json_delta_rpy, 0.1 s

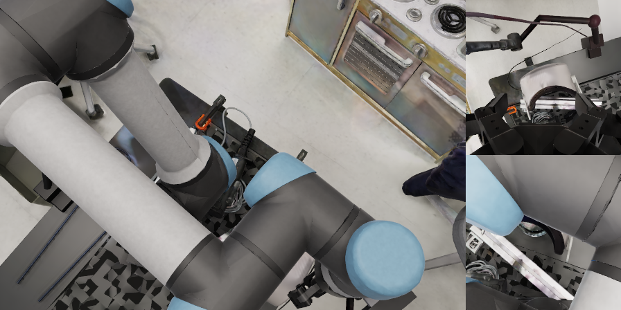R 320 -4 347, -2 0 -100, -62 -78 1, 85. Camera 188 -81 1073, -8 30 -95, 96 27 0

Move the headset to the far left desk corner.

{"arm": {"position": {"x": -0.5, "y": 0.3, "z": -5.1}, "rotation": {"roll": -0.2, "pitch": -0.4, "yaw": 3.1}}}
